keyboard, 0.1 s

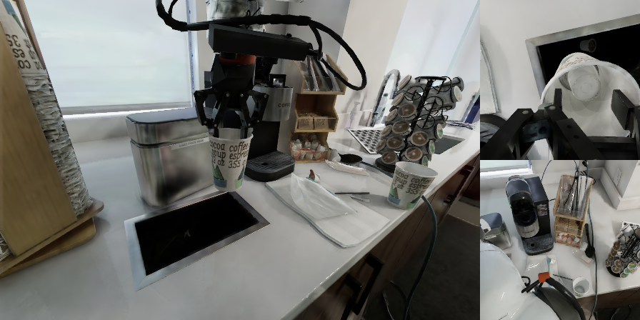R -15 126 361, -2 100 -3, -94 -3 -35, 54. Camera 329, 2 42 91, 100 -4 0

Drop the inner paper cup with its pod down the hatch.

> a11 f9 s2
